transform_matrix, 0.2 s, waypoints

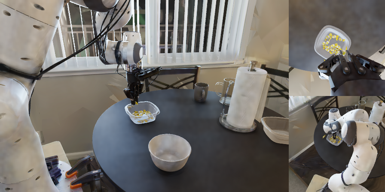R 516 291 117, 2 0 -100, -94 -34 -2, 21. Camera 46 -503 541, 51 76 -39, 83 -56 0
matrix: 0.339 -0.940 0.022 0.516 -0.941 -0.339 -0.004 0.291 0.011 -0.019 -1.000 0.117; gripper: 0.021

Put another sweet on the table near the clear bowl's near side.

matrix: 0.456 -0.890 -0.005 0.496 -0.890 -0.456 0.000 0.287 -0.002 0.004 -1.000 0.124; gripper: 0.000
